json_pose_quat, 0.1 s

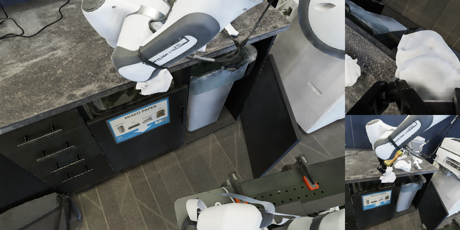R 571 313 74, 22 -29 -93, -66 65 -37, 49. Camera 25 351 685, 51 -10 -85, -19 -98 0
{"arm": {"position": [0.571, 0.313, 0.074], "rotation": [0.048, -0.376, 0.907, -0.182], "gripper": 0.049}}

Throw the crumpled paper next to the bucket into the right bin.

{"arm": {"position": [0.558, 0.267, 0.064], "rotation": [0.090, -0.325, 0.909, -0.246], "gripper": 0.010}}
